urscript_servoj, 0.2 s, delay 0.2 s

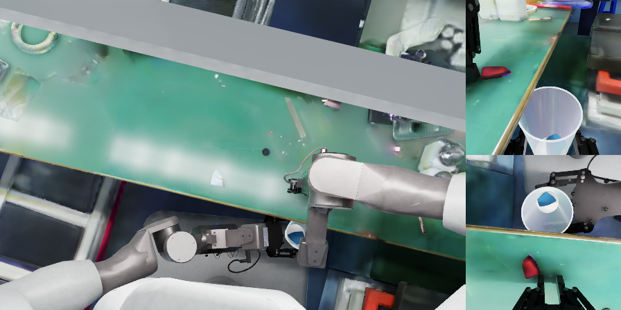R joints 87 47 -125 -120 -28 -8 60, 266 -157 11, 4 0 -100, 3 100 1, 16. L joints 0 22 66 -81 -3 -11 -15, 180 -155 -70, 16 -94 -31, -99 -16 0, 56. Camera 151 -20 1113, 15 2 -99, 10 -99 0
servoj([1.5217, 0.8204, -2.1740, -2.0984, -0.4943, -0.1429, 1.0518]) # right
rq_move(197) # right
servoj([0.0040, 0.3854, 1.1542, -1.4184, -0.0468, -0.1977, -0.2665]) # left
rq_move(51) # left

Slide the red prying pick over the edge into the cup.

servoj([1.5427, 0.8202, -2.2154, -2.1383, -0.4957, -0.1049, 1.0446]) # right
rq_move(195) # right
rq_move(97) # left
